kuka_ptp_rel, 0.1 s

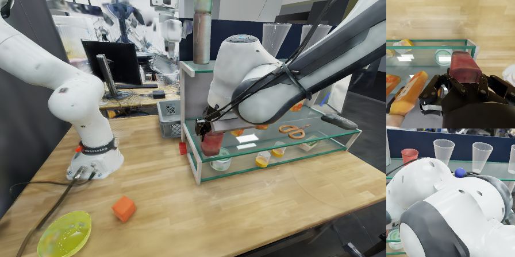R joints 33 33 1 -104 -16 149 45, 600 374 194, 26 0 -97, 1 100 0, 70. Camera 180 577 537, 80 -25 -55, -28 -96 3

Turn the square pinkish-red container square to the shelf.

PTP_REL {A1 0.00, A2 -0.07, A3 0.02, A4 0.00, A5 -0.01, A6 0.10, A7 -0.09}
GRIP(30.8)
